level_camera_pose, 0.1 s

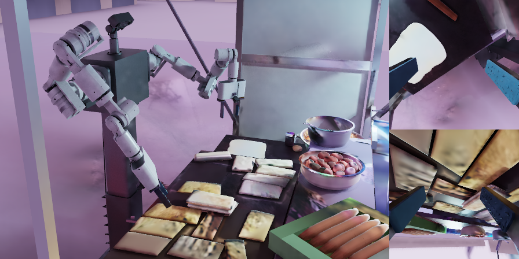R -99 716 1287, 49 87 9, -18 0 98, 75. L 185 700 2156, -4 100 1, -83 -3 -55, 94. Camera 847, 0 34 94, 100 0 0
R475679572549587509482500598075 L546675789496600501417497445094

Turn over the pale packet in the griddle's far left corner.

R475679572549587509482500598074 L553682779503600499426501432094
